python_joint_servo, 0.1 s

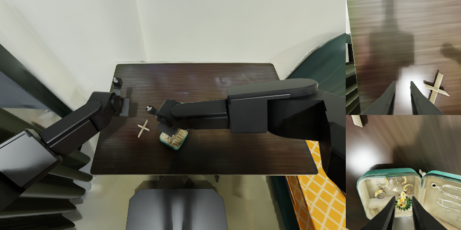R joints -53 7 103 -75 -56 -23 69, 492 22 52, 13 -9 -99, 84 -52 15, 24. L joints 25 -34 -50 89 46 34 -59, 558 230 88, 37 -3 -93, -8 -100 0, 21. Torso joints 21. Base. Camera 221 24 637, 50 0 -87, 0 -100 0
right.servo_j([-0.919, 0.115, 1.802, -1.304, -0.976, -0.405, 1.200])
right.gripper.move(0.024)
left.servo_j([0.436, -0.591, -0.878, 1.548, 0.800, 0.600, -1.028])
left.gripper.move(0.021)
torso.move(0.021)
base.move(0.000, 0.000, 0.000)

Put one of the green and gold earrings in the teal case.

right.servo_j([-0.917, 0.114, 1.802, -1.301, -0.975, -0.403, 1.192])
right.gripper.move(0.020)
left.gripper.move(0.022)
